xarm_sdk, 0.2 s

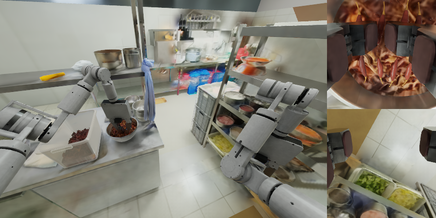R 360 -452 60, 1 -1 -100, 66 75 0, 101. L 637 293 62, 9 -1 -100, 6 100 -1, 23. Base. Camera 54 -1 683, 82 1 -58, 0 -100 -1
right.set_servo_cartesian([359.8, -451.6, 59.8, -179.8, 0.7, 138.4])
right.set_gripper_position(850)
left.set_servo_cartesian([636.7, 292.6, 61.9, -179.7, 5.1, 176.8])
left.set_gripper_position(193)
base.move(0.0, 0.0, 0.0)

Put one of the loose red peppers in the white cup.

right.set_servo_cartesian([359.8, -451.7, 59.8, -179.8, 0.7, 138.3])
left.set_servo_cartesian([637.0, 292.4, 60.6, -179.7, 5.2, 176.8])
left.set_gripper_position(192)
